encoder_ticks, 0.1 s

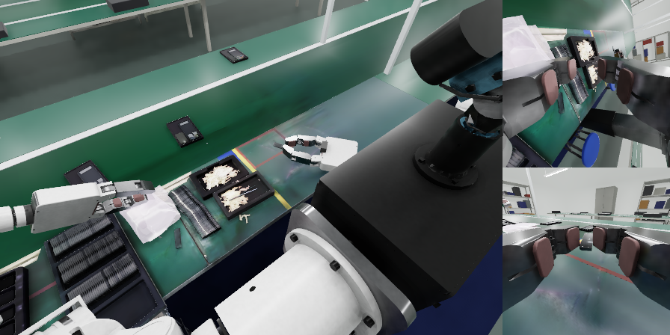R joints 74 -59 71 101 158 -18 42, 499 -235 86, 82 57 -5, 57 -82 -1, 23. L joints -123 -58 90 -84 -92 103 -4, 541 319 172, 8 -85 -52, -34 -52 79, 51. Camera -24 318 832, 52 -38 -76, -59 -81 -1
2888,1381,2851,3192,3849,1845,2525,23,647,1393,3068,1095,1002,3222,2002,51

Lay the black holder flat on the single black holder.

2992,1530,2798,3174,3729,1714,2756,23,684,1341,3060,1051,978,3223,2137,49
